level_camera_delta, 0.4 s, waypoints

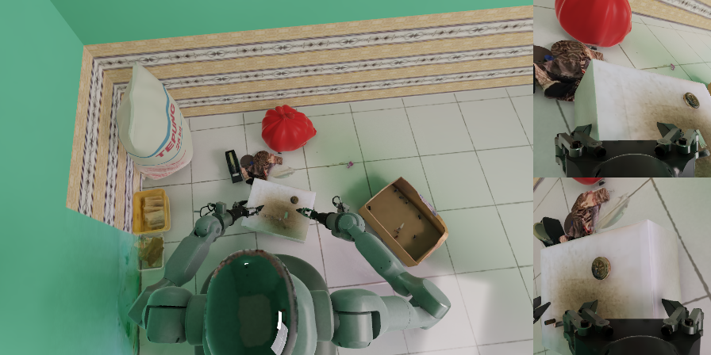R 156 1434 344, -51 79 35, 78 59 -20, 90. L -68 1442 394, 59 63 50, 80 -46 -37, 90. Camera 1584, -1 94 34, 100 1 0

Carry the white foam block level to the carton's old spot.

R554494512500501502498 L579492501500502497498
